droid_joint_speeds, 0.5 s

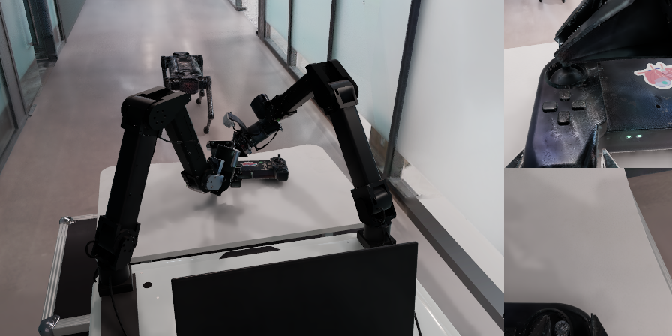R joints 16 124 87 -17 -50 -45, 440 -21 54, 8 84 -53, 98 -15 -9, 22. L joints -53 115 45 42 -37 -16, 358 2 34, 89 -20 -42, -22 -97 -1, 40. Camera -804 206 722, 84 -21 -49, -24 -97 0

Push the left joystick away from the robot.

[0.00, 0.00, 0.00, 0.00, 0.00, 0.00, 0.75, 0.00, 0.00, -0.01, 0.00, 0.00, 0.00, 0.68]
